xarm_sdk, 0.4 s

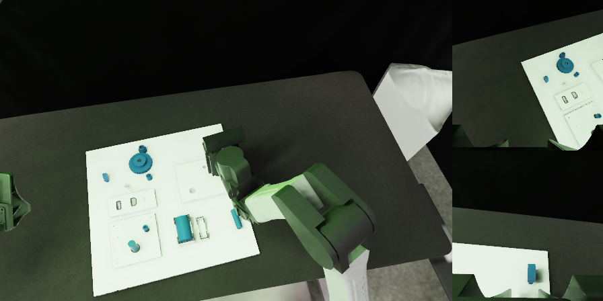R 478 -68 34, 95 14 -30, 15 -99 1, 34. L 327 350 207, 64 -25 -72, -34 -94 2, 51. Camera 14 -4 827, 50 -9 -86, -19 -98 0
right.set_servo_cartesian([478.5, -67.6, 34.0, 178.9, -72.8, 9.5])
right.set_gripper_position(395)
left.set_servo_cartesian([326.9, 349.7, 207.5, 178.2, -43.8, -18.8])
left.set_gripper_position(587)

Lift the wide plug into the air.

right.set_servo_cartesian([481.1, -75.5, 44.1, 179.7, -74.3, 7.9])
right.set_gripper_position(394)
left.set_servo_cartesian([326.9, 349.7, 207.6, 178.2, -43.9, -19.0])
left.set_gripper_position(581)
